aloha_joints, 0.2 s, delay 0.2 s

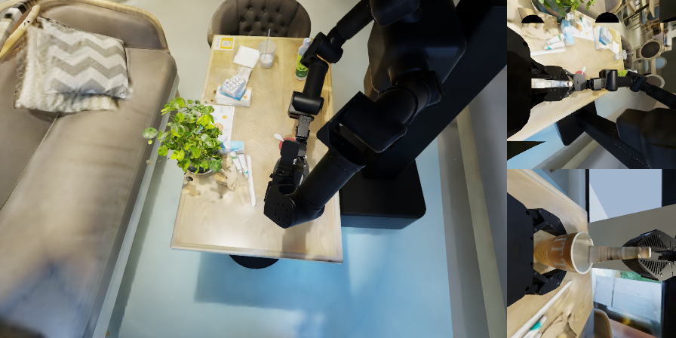R joints -36 -4 81 -80 -32 12 5, 307 345 54, 15 91 -38, 99 -16 0, 81. L joints 39 140 -30 -89 73 -67 -55, 307 327 218, -18 -69 -70, -97 26 -1, 15. Camera 403 828 1114, 4 -46 -89, -100 -7 -1
[0.687, 2.436, -0.523, -1.545, 1.277, -1.175, -0.961, 0.14, -0.629, -0.070, 1.421, -1.392, -0.563, 0.218, 0.092, 0.75]

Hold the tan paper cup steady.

[0.847, 2.365, -0.402, -1.451, 1.187, -1.146, -0.885, 0.00, -0.640, -0.071, 1.433, -1.391, -0.569, 0.213, 0.089, 0.72]
